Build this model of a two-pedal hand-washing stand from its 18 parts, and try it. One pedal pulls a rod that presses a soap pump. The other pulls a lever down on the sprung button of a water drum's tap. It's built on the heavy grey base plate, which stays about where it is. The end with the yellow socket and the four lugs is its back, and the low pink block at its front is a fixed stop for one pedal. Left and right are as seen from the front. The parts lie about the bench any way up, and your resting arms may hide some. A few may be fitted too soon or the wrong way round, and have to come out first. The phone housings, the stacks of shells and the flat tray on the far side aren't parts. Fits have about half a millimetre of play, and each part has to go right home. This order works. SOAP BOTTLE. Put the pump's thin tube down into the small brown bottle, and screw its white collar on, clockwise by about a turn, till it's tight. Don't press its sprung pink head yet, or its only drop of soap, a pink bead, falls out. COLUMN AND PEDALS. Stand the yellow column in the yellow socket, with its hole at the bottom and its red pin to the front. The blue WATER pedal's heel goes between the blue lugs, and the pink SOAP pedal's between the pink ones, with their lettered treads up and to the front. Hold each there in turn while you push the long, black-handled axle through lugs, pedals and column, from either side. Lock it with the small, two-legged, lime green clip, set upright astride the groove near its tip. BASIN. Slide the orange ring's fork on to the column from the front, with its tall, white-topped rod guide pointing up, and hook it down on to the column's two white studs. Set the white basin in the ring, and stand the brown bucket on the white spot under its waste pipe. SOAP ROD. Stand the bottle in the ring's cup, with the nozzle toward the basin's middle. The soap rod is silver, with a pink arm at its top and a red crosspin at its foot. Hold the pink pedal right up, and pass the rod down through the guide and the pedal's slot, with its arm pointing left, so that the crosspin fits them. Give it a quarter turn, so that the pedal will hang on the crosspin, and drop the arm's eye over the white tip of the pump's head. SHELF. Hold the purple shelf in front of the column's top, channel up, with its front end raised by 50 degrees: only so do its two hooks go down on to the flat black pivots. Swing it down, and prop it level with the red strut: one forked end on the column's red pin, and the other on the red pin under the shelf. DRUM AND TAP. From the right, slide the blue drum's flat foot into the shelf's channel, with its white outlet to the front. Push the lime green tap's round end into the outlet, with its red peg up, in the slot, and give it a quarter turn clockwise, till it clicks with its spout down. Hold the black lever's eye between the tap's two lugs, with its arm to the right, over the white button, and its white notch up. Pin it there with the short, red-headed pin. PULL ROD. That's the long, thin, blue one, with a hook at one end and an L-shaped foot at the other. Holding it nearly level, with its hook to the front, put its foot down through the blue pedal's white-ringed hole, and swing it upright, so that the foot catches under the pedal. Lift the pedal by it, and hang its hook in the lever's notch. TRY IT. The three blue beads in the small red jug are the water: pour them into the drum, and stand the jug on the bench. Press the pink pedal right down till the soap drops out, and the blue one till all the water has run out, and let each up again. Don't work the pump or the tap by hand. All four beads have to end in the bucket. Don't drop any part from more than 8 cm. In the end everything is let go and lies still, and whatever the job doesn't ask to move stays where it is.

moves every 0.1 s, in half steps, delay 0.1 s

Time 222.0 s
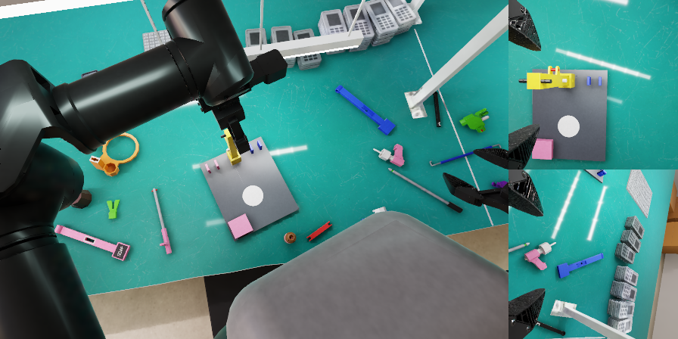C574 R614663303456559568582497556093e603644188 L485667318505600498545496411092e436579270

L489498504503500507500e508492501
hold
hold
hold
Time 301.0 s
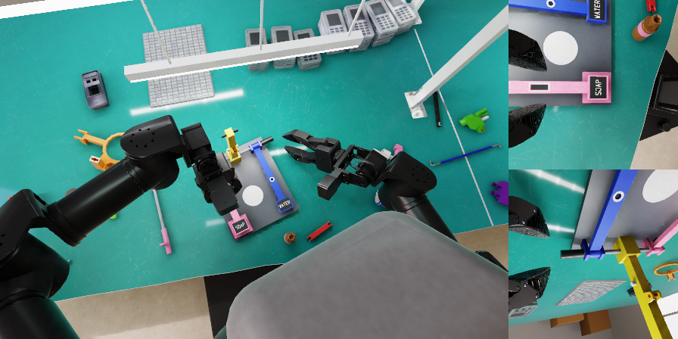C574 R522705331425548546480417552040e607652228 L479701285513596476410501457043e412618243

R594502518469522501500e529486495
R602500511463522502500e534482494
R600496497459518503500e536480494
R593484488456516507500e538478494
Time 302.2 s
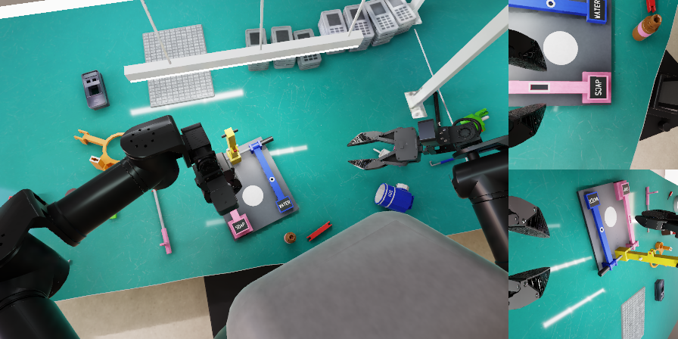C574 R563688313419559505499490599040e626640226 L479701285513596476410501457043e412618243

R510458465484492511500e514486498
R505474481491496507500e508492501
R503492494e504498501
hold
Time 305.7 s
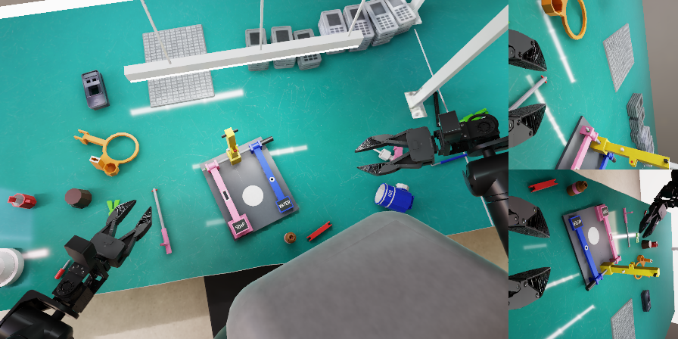C574 R564680307415553496495500600040e628638225 L418701279528545585595499470043e391601185

L384540417484438501500e500486490
L411532426486454502500e499490494
L446520450489474502500e499492496
L480508476496490501500e500496498
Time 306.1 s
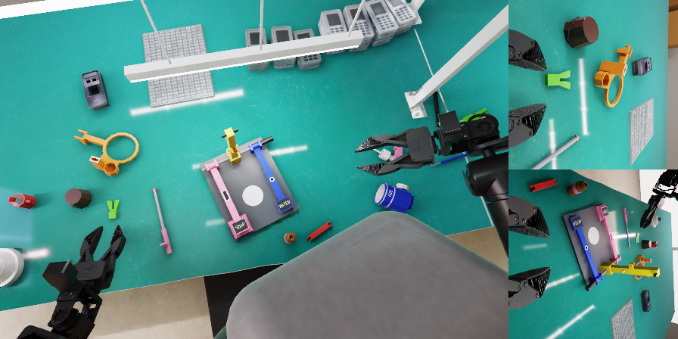C574 R564680307415553496495500600040e628638225 L397708265493554584600498509043e391598183

L494498497
hold
hold
hold
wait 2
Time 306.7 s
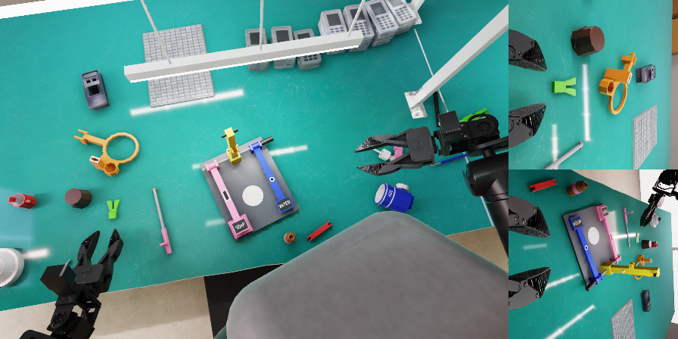C574 R564680307415553496495500600040e628638225 L395709263491555583599499512043e391598183

hold
L498506510
L499512520
L497514528
L495512530
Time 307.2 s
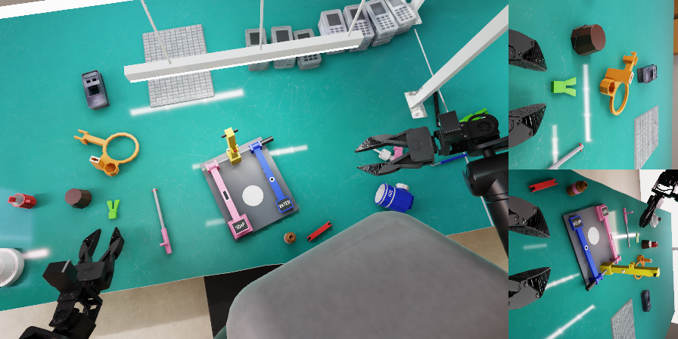C574 R564680307415553496495500600040e628638225 L395710265491555583599499512043e392600182

L496508522
L496510522
L498514524
L498512526
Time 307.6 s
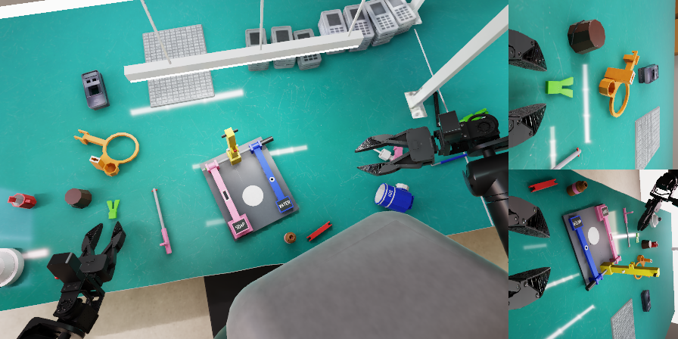C574 R564680307415553496495500600040e628638225 L394713270490555583599499512043e393603181

L496510524
L497508520
L497508518
L500504512502500500460
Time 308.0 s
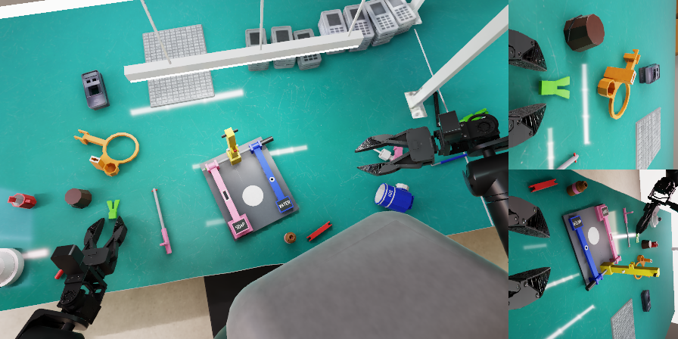C574 R564680307415553496495500600040e628638225 L394715274490555583599499512043e394607180

L499500506502500500460
L500500502500500500467
L500500502500500500482
L500498502500500500482
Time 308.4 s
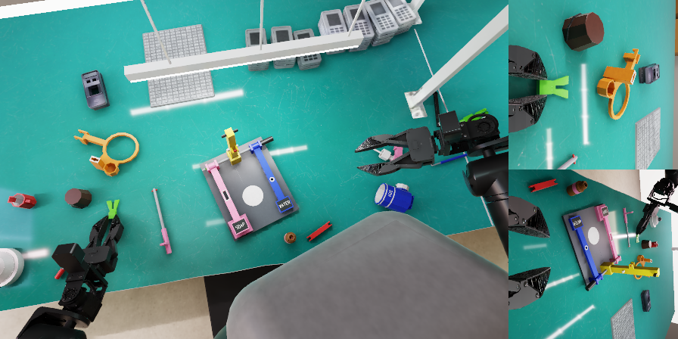C574 R564680307415553496495500600040e628638225 L394716274490554583599499513019e394608180

L500498502500500500482
L500488502
L500476502
L500472500
L502472498
L503472496
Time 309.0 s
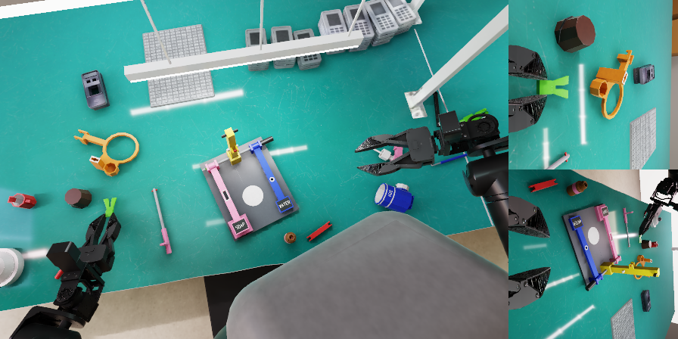C574 R564680307415553496495500600040e628638225 L393711275490554584599499513019e393603182

L503474496
L503488494
L503498494
L503504494
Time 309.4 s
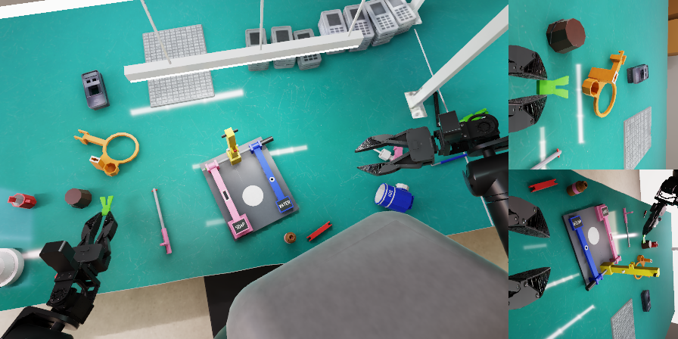C574 R564680307415553496495500600040e628638225 L394706275490554584599499513019e391598185

L501502496
L501502496
L501502496
hold
hold
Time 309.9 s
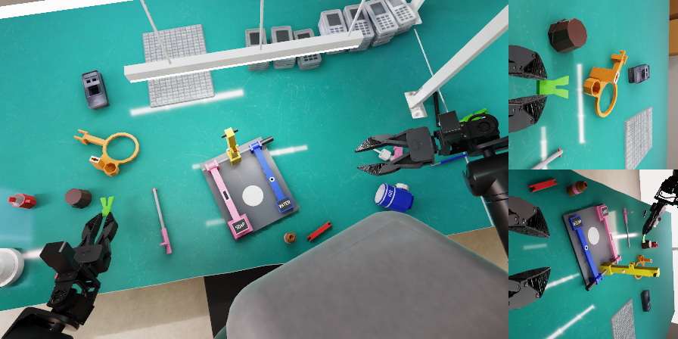C574 R564680307415553496495500600040e628638225 L394707275490554583599499513019e391598185

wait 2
L497498506502494498490e503506496
L486490522507478493490e505518493
L478480543513458484490e510534488
L478476557517442474490e515548486
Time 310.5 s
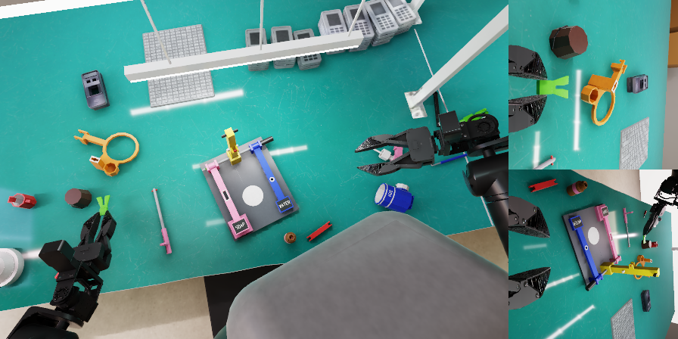C574 R564680307415553496495500600040e628638225 L391706277482553583597495525019e392601184

L489480561514432464490e522564490
L514488559510426451490e527574497
L553496558506428440490e533584508
L601500560502438431490e537588521
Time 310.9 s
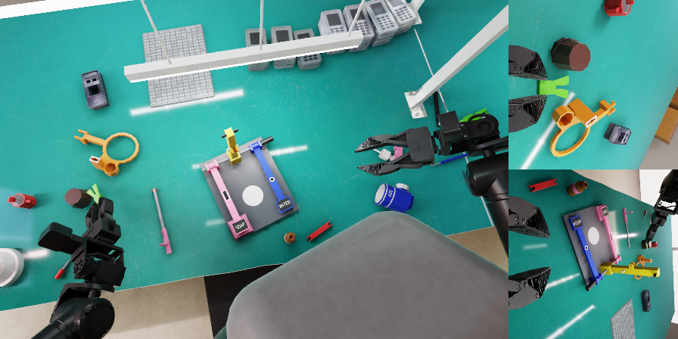C574 R564680307415553496495500600040e628638225 L389705285456558569566469568019e396613183

L647494564497452424490e541586533
L683478568493466422490e543580546
L702456565490482427490e543570556
L700436555489496435490e541558558
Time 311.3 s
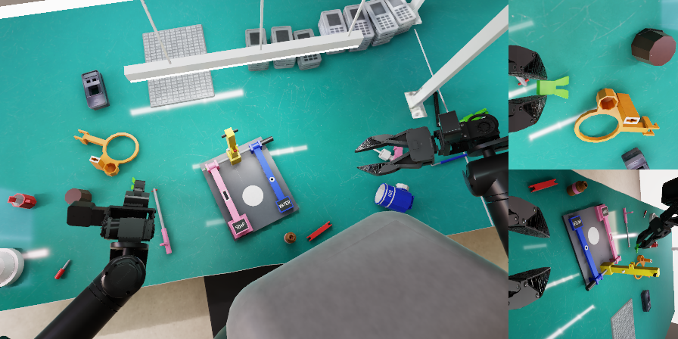C574 R564680307415553496495500600040e628638225 L420706294474583549517454587019e404630189

L678428541491504446490e536546553
L637432530497508461490e527532543
L582452520500506478490e518518527
L531476511501502492490e506506513
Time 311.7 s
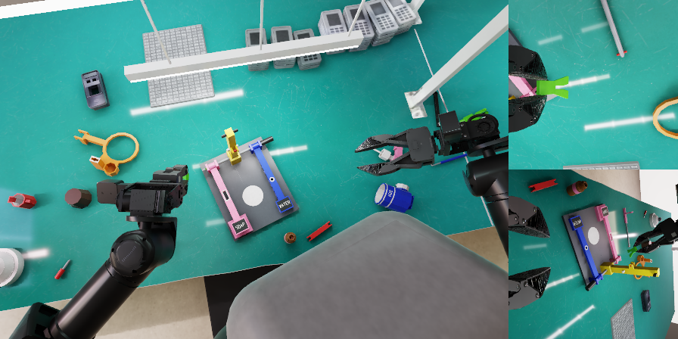C574 R564680307415553496495500600040e628638225 L453695300506590543503457590019e410638198

L505492507
L501498504
L499498504
L499498504
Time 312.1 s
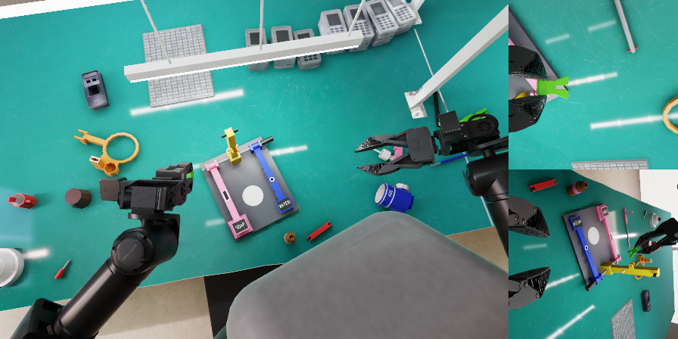C574 R564680307415553496495500600040e628638225 L455693300508590543503457590019e411639199

L499496504
L499498504
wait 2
L500500502497498495490e501500504
L497506508492490488490e504504513
L493508517487480480490e508508524
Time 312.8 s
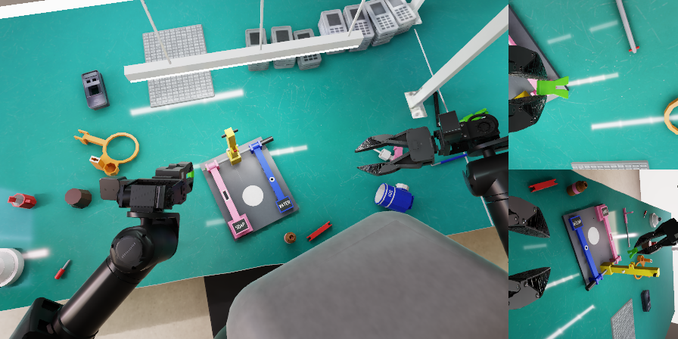C574 R564680307415553496495500600040e628638225 L455694301510591541500459591019e411639200

L498508522481472468490e512510535
L506504525476468461490e515510541
L513496529477468459490e516508547
L522488528477472459490e517506545
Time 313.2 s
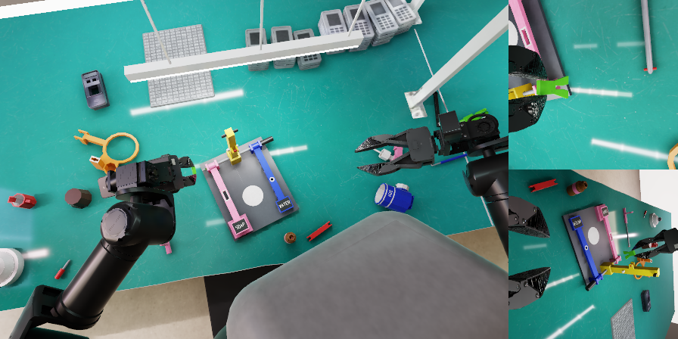C574 R564680307415553496495500600040e628638225 L457696304525592530474477594019e414641207

L524482524478476462490e515504541
L523478520483482469490e513502533
L516484513491488480490e507502519
L507492507497494491490e503500509
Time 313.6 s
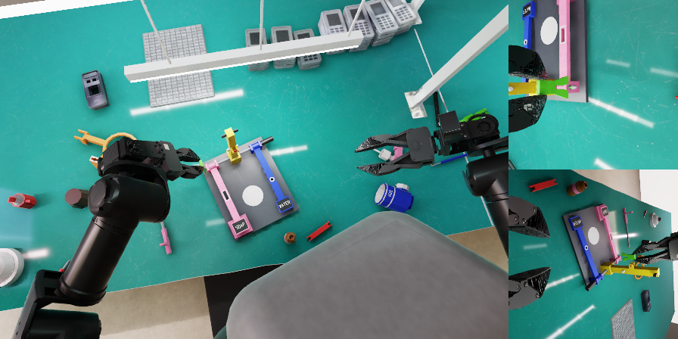C574 R564680307415553496495500600040e628638225 L462693308543587522457498590019e416642214

hold
hold
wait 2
L500508502
L500516500
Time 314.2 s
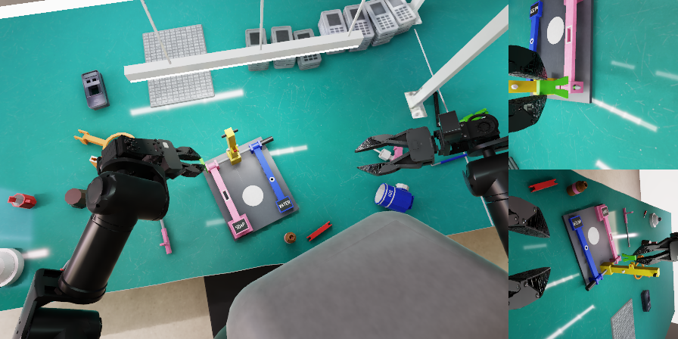C574 R564680307415553496495500600040e628638225 L462693308545586522455500589019e417642215

L500516498
L501518496
L500518498
L503520496
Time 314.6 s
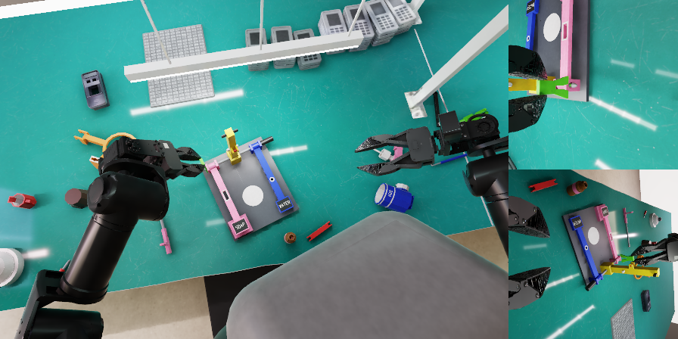C574 R564680307415553496495500600040e628638225 L462695309545586523455500589019e417642214

L503514494
L503514494
L503516496
L503518496
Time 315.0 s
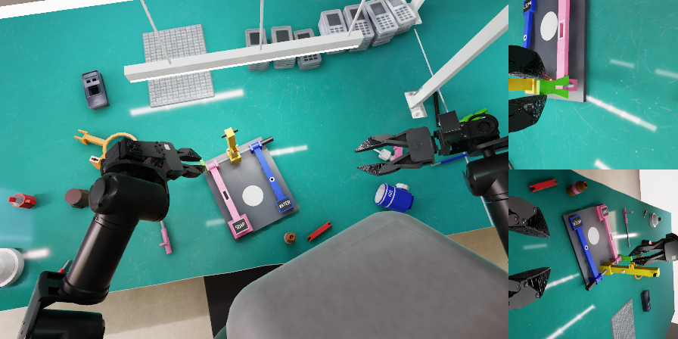C574 R564680307415553496495500600040e628638225 L462697309545586523455500589019e418643214

L501512496e513510498
L500512498e513510496
L502512498
L500508500
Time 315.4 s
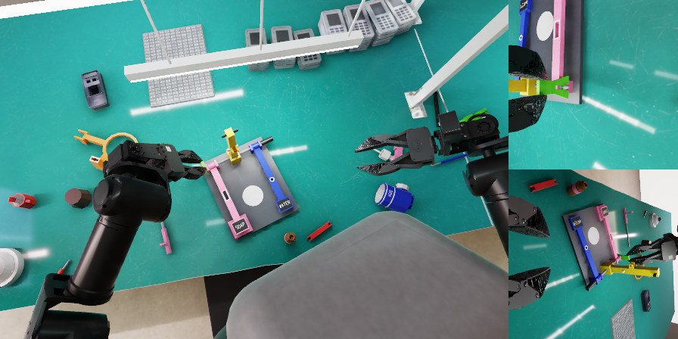C574 R564680307415553496495500600040e628638225 L462700308545586522455500589019e419644213

L500508500
L500508500
L500510500
L502510500
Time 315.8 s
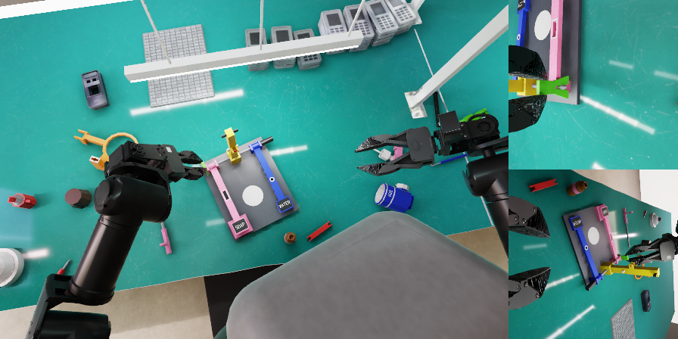C574 R564680307415553496495500600040e628638225 L462701308545586522455500589019e420644213

L502510500
L502510500
L502510500
L502506500
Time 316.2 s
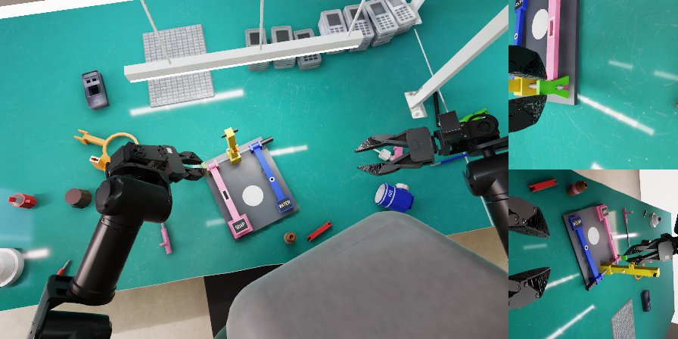C574 R564680307415553496495500600040e628638225 L462702308545586522455501589019e420645213

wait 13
L500502500
L500500500
L500500500500500500526
L500500500500500500526
L500500500500500500522
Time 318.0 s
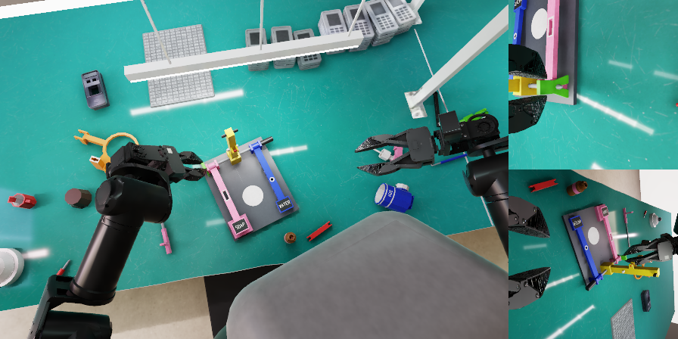C574 R564680307415553496495500600040e628638225 L462703308545586522455500589028e420645213

L500500500500500500509
hold
hold
hold
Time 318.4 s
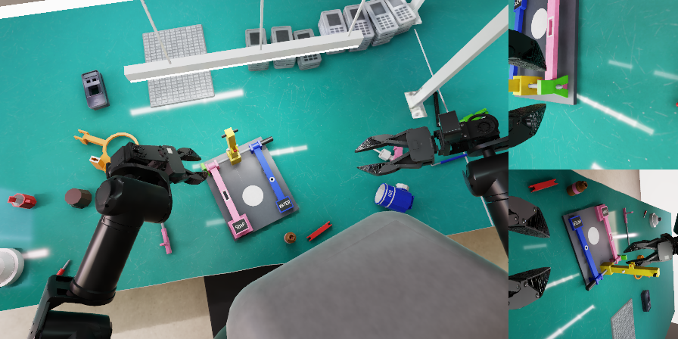C574 R564680307415553496495500600040e628638225 L462703308545586522455500589043e420645213

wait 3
L494490497
L489480494
L485474493
L487476492
L487476492
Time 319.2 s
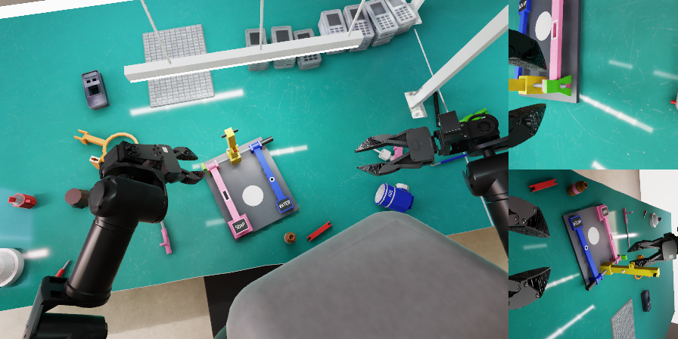C574 R564680307415553496495500600040e628638225 L460699308545586522455500589043e419644212

L487476492
L491486494
L497496495
L499502496
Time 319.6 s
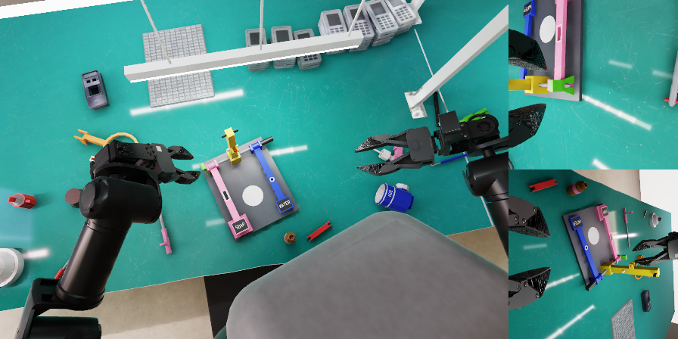C574 R564680307415553496495500600040e628638225 L458695307545586523455500589043e417642211

L499502496
hold
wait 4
L498500502e500500500
L488498508505502505500e500500498
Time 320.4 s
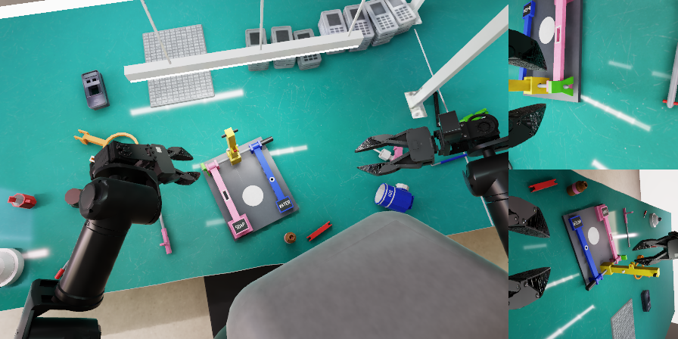C574 R564680307415553496495500600040e628638225 L458695306545586522455500589043e416642211

L474498520510502510500e499500494
L461496526516502513500e498500489
L446494531519504518500e497500483
L433492533523506522500e497500481
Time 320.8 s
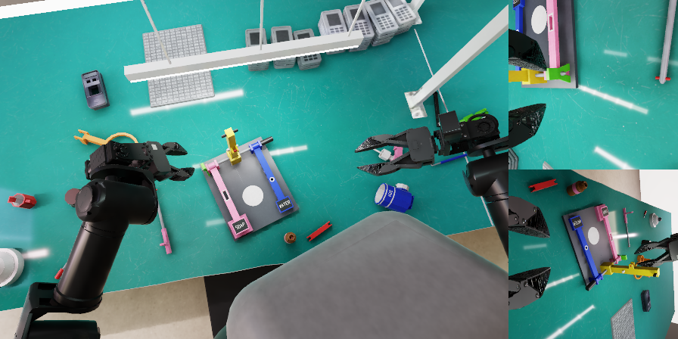C574 R564680307415553496495500600040e628638225 L452694310539587529458489590043e416642210

L425490534524508524500e497500479
L418488530525510529500e496500475
L412486527524510535500e497500473
L409486521524512539500e495498473
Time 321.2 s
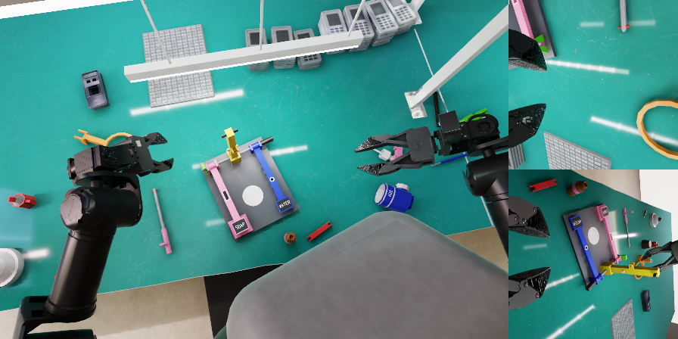C574 R564680307415553496495500600040e628638225 L437691317524587543470465589043e415642205

L410486515521516540500e495498471
L410490505519520542500e495496469
L409492497515522543500e496496467
L411498485509522544500e495494469
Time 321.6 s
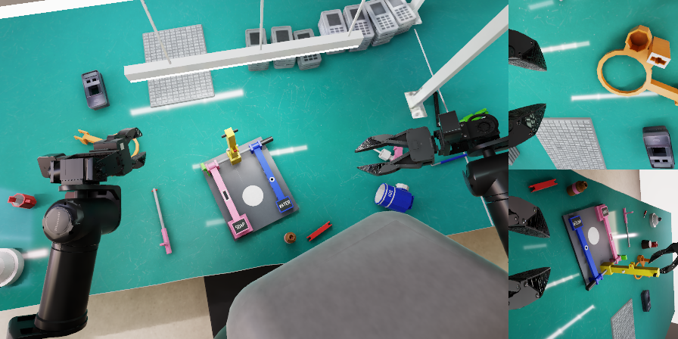C574 R564680307415553496495500600040e628638225 L419688320505584554496446584043e414642199

L415502477504522545500e495494469
L418510468500524545500e496494467
L422518458494526544500e496492467
L424524448489524543500e495490469
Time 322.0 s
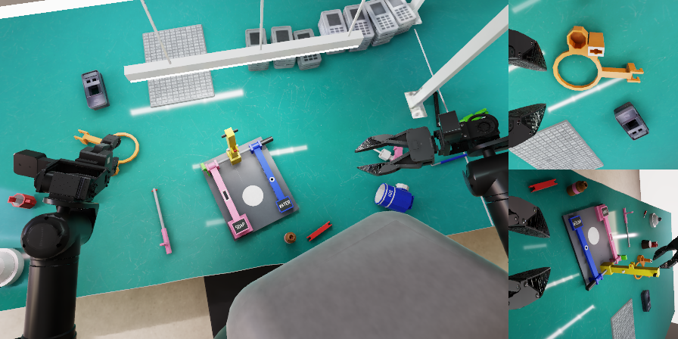C574 R564680307415553496495500600040e628638225 L403689315488581557530448580043e413641193

L427528441485524538500e495490471
L432532435482522535500e497490471
L431534431480520533500e497490473
L437534428479520527500e496490477
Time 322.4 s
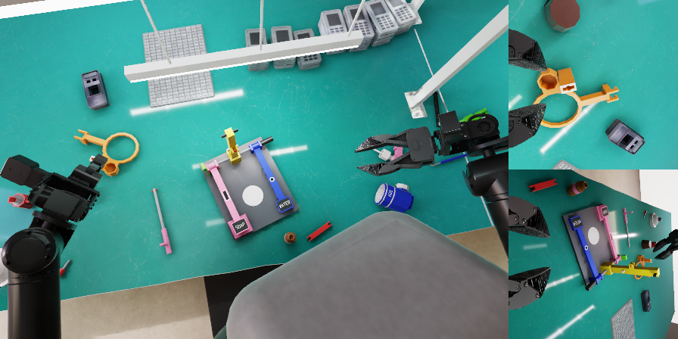C574 R564680307415553496495500600040e628638225 L389695303475582551556469577043e413639187

L440532427478516523500e497492479
L445526432478512521500e497492483
L455522442481510517500e496492485
L464518451483508513500e498494489
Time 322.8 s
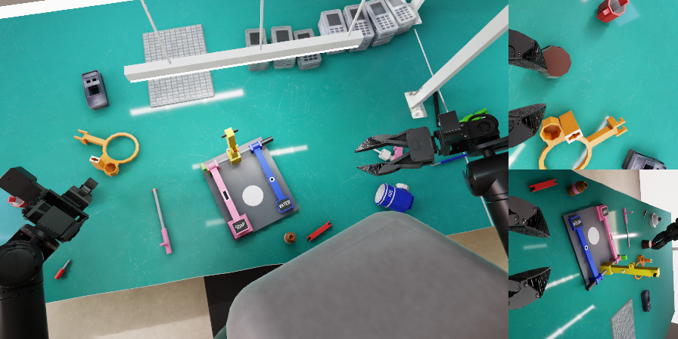C574 R564680307415553496495500600040e628638225 L378701289467585541569492572043e412637183

L472514461488506508500e499496492
L484508477493504505500e499498494
L492504490e500498498
hold
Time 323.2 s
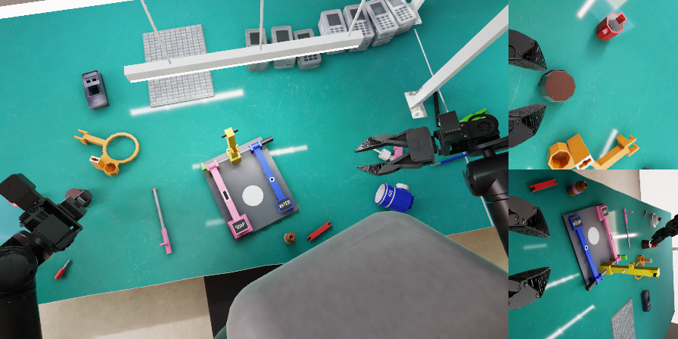C574 R564680307415553496495500600040e628638225 L373703282463586537572501570043e412636182

hold
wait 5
L497508506500500500538
L492518509500500498538
L490524512498500498529
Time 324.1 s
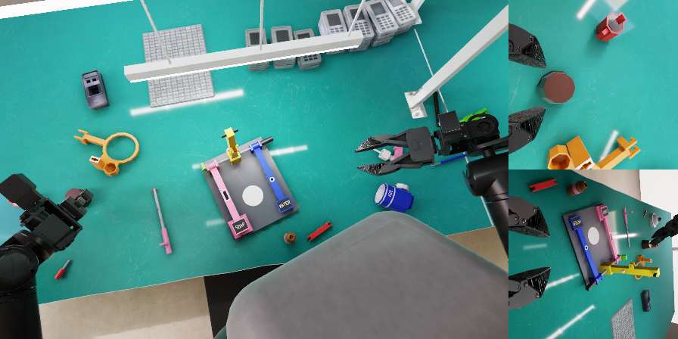C574 R564680307415553496495500600040e628638225 L372705283463586536572501569061e411636182

L488524512498498500512
L490524512
L492524513
L492526511
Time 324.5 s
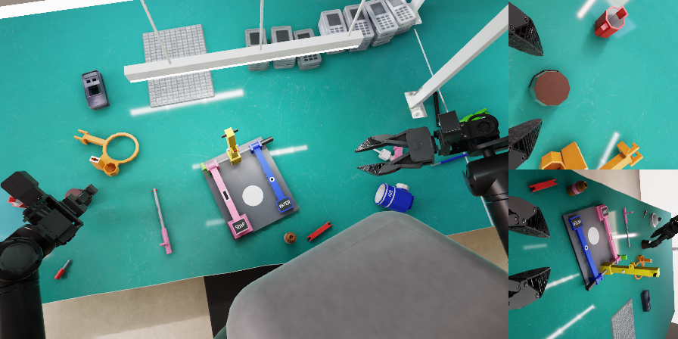C574 R564680307415553496495500600040e628638225 L370710285463586535572502570081e411637186

L492524513
L492524511
L494520509
L495518507
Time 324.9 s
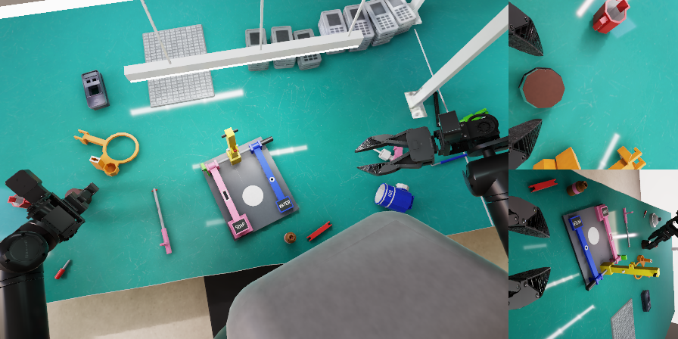C574 R564680307415553496495500600040e628638225 L368714287463586535572502570081e411637189

L495516507
L499510506498500500460
L502504502498500498460
L502500502500500498460
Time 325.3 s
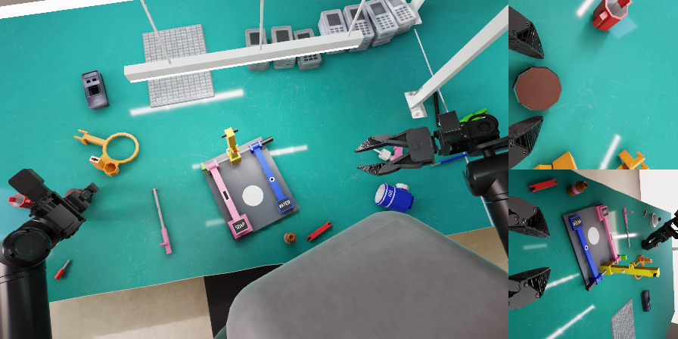C574 R564680307415553496495500600040e628638225 L367717288463586535572502570076e411638191

L500500500500500500460
L500500500500500500460
L500500500500500500460
L500500500500500500460
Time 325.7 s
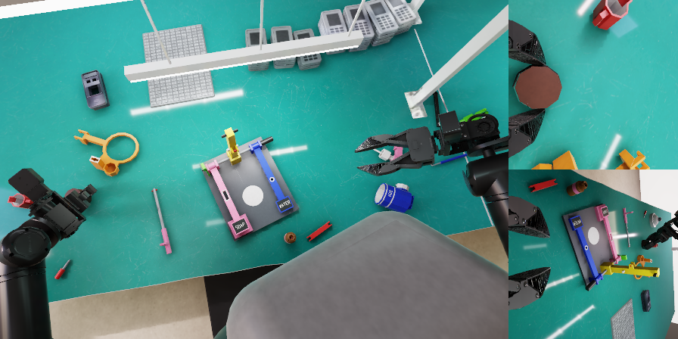C574 R564680307415553496495500600040e628638225 L367717288464587535572502570057e411638191

L500488500
L500476500
L498468502
L498468502
L498468502
